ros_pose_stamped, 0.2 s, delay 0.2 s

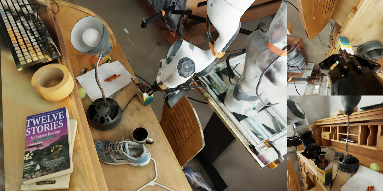R 382 -219 116, 11 -46 -88, 95 31 -4, 11. Camera 679 306 954, -24 -51 -83, -90 43 0
pose: {position: {x: 0.3816, y: -0.2193, z: 0.1160}, orientation: {x: 0.567, y: 0.787, z: -0.158, w: 0.187}}
gripper: {position: 0.0108}

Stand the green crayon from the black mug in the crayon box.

pose: {position: {x: 0.3797, y: -0.2202, z: 0.1160}, orientation: {x: 0.567, y: 0.787, z: -0.162, w: 0.183}}
gripper: {position: 0.0114}
